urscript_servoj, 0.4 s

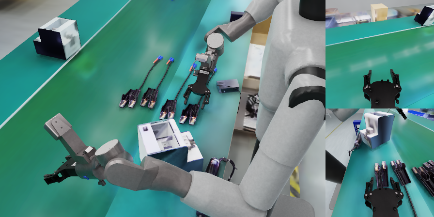R joints 44 77 -86 -107 40 -9 35, 295 -144 32, 11 81 -58, 99 -14 -1, 62. L joints -14 20 -11 -96 8 52 -41, 575 338 114, 79 -22 -57, -27 -96 0, 70. Camera 136 787 797, 23 -73 -64, -96 -29 0
servoj([0.7755, 1.3502, -1.5038, -1.8673, 0.6920, -0.1555, 0.6046]) # right
rq_move(31) # right
servoj([-0.2403, 0.3504, -0.1903, -1.6748, 0.1342, 0.9124, -0.7149]) # left
rq_move(0) # left

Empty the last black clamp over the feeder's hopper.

servoj([0.8974, 1.5200, -1.3995, -1.9794, 0.8228, -0.0627, 0.7837]) # right
rq_move(26) # right
